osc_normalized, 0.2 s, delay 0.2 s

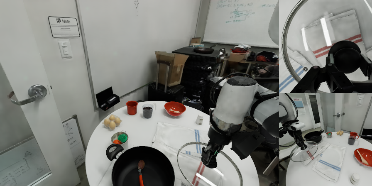R 432 64 135, 2 2 -100, 37 93 2, 46. Camera 446 528 617, 53 -72 -45, -80 -60 1

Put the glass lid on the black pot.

[0.122, 0.116, 0.067, 0.000, 0.000, 0.000, 0.86]
